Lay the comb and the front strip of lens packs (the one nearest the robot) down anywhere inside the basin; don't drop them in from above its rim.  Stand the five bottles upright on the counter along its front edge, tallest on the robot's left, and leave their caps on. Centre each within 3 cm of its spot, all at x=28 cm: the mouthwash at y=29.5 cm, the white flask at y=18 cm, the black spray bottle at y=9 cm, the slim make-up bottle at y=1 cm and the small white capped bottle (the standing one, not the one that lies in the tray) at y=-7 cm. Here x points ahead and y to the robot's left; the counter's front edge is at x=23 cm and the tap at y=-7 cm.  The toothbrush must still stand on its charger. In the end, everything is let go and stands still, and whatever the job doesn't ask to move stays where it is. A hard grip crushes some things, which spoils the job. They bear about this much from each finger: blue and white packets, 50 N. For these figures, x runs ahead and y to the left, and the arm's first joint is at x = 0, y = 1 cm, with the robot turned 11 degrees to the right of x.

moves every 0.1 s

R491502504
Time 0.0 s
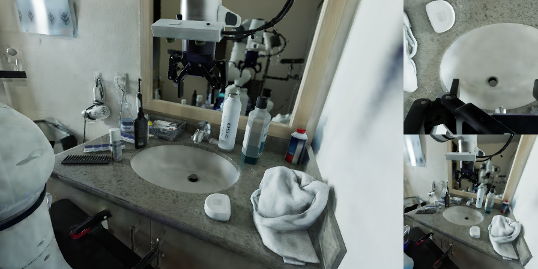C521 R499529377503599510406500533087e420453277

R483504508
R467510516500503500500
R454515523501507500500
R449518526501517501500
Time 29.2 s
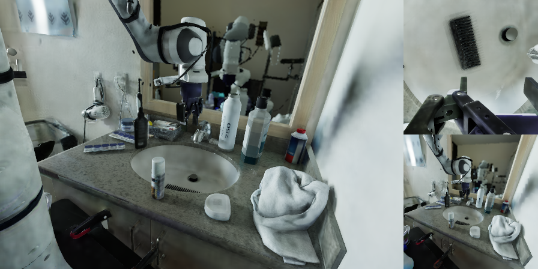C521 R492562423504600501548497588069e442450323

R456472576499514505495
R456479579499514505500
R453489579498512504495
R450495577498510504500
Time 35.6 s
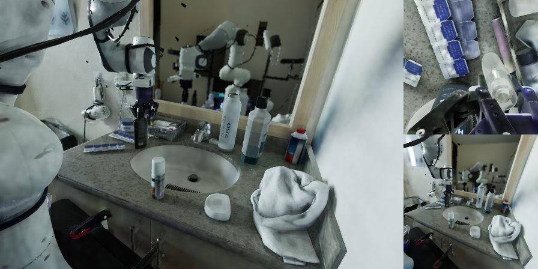C521 R442578458501600499563500578030e444462349

R499505505500500501470
R499505505
R499505505
R499494504
R499483504
R494468499
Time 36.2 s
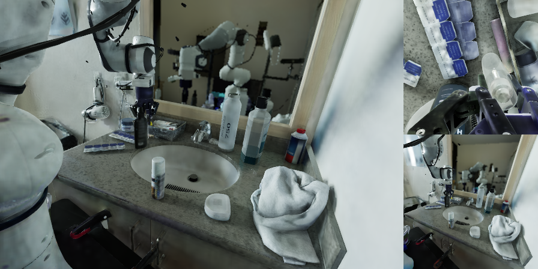C521 R442577458501600500563500578030e443461349

R488454493
R470450475
R454451459
R442464439
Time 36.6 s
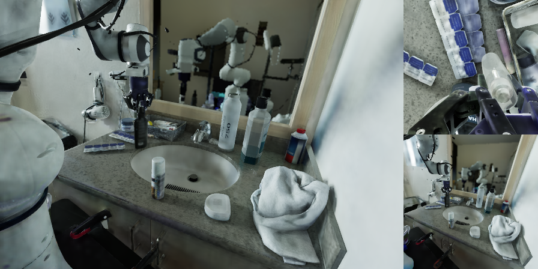C521 R434567456499600501563500578030e440458343

R438477424
R454487412
R472492407
R502496405
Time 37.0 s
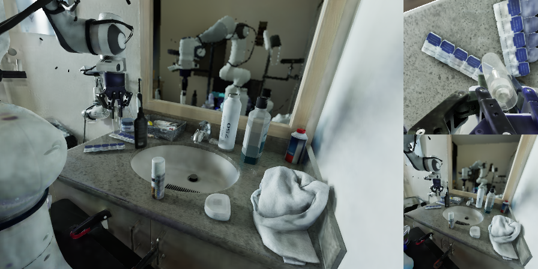C521 R419565434499600497562503578030e431451326

R525498404502501498490
R543499405503501499490
R552499407503500499490
R555499410504500499490
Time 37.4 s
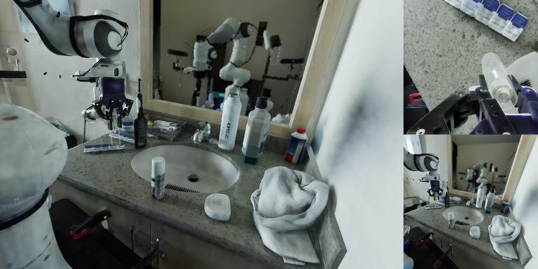C521 R430566410500600496564503577030e424448305

R554500413504499499490
R548501420504499500490
R543502426504499500490
R534503436503499500490
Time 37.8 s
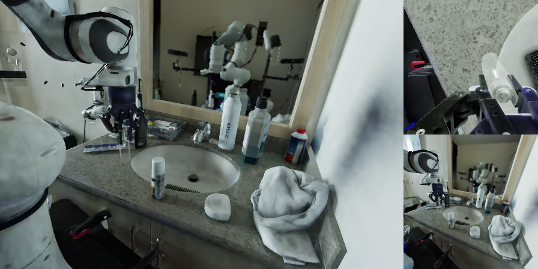C521 R446568389500600498564502577030e419451286

R529504444
R523507454
R520509461
R516512470
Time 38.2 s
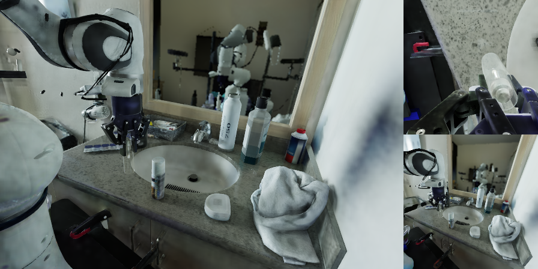C521 R453571377499600499564502577030e416454276

R513514478
R509514485
R507514490
R505512493
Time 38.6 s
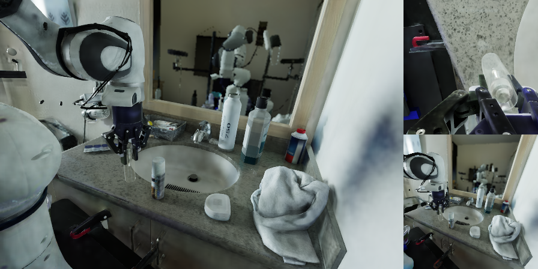C521 R455575373500600499564501577030e415455275

R505511495
R505510496
R505509496
R504507497
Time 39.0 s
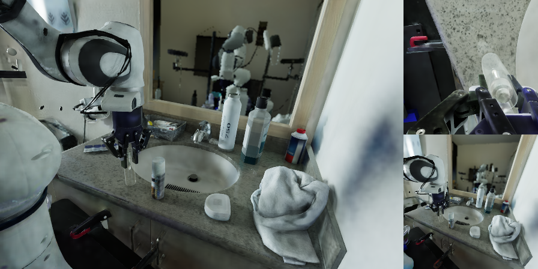C521 R455577373500600500564500577030e415454276

R504504497
R504503497
R504502497
R504502497
